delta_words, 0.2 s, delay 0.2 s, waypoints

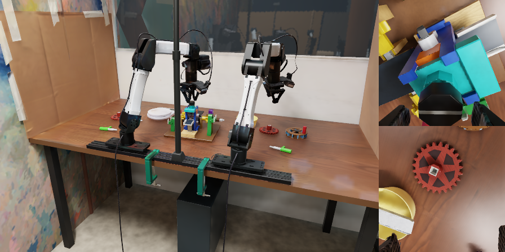R 413 370 1346, 11 97 21, 14 19 -97, 67. L 12 385 1359, 2 100 2, -70 3 -72, 48. Camera 575, 0 36 93, 100 0 0

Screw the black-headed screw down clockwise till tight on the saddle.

R away 1 ccw 1 open 1 L right 1 down 10 tipnear 1 ccw 1 tipleft 1 close 1
